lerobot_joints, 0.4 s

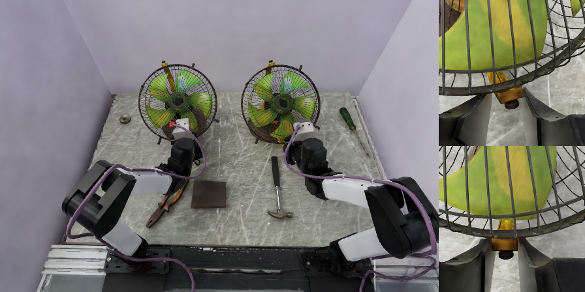R joints 21 83 28 34 8 2, 375 -190 100, 92 19 -34, 21 -98 2, 23. L joints -30 91 34 36 -28 -21, 388 156 99, 95 -1 -31, 5 -98 19, 33. Camera -162 24 872, 57 4 -82, 2 -100 -3
{"right_j1.pos": 20.7, "right_j2.pos": 83.0, "right_j3.pos": 28.0, "right_j4.pos": 34.5, "right_j5.pos": 8.0, "right_j6.pos": 1.7, "right_grip.pos": 26, "left_j1.pos": -30.3, "left_j2.pos": 90.9, "left_j3.pos": 33.5, "left_j4.pos": 36.3, "left_j5.pos": -28.3, "left_j6.pos": -21.5, "left_grip.pos": 37}

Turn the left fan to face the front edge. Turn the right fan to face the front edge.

{"right_j1.pos": 21.2, "right_j2.pos": 83.5, "right_j3.pos": 27.5, "right_j4.pos": 36.1, "right_j5.pos": 15.1, "right_j6.pos": 5.0, "right_grip.pos": 0, "left_j1.pos": -20.9, "left_j2.pos": 85.0, "left_j3.pos": 27.2, "left_j4.pos": 39.4, "left_j5.pos": -5.8, "left_j6.pos": -14.2, "left_grip.pos": 0}
